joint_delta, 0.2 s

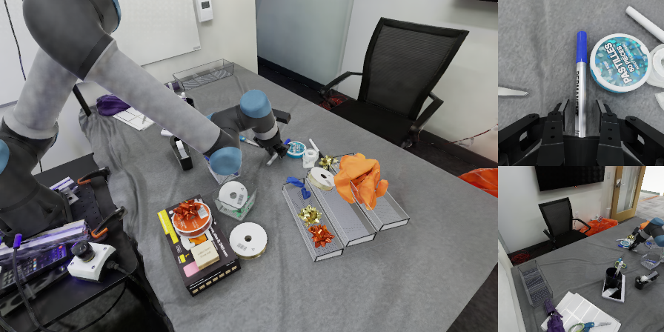R joints -210 -44 94 -156 -71 -49, 730 -180 25, 39 15 -91, 36 -93 0, 32. Camera 270 -725 624, 39 62 -68, 82 -58 -6

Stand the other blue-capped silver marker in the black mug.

R502501501497500500500
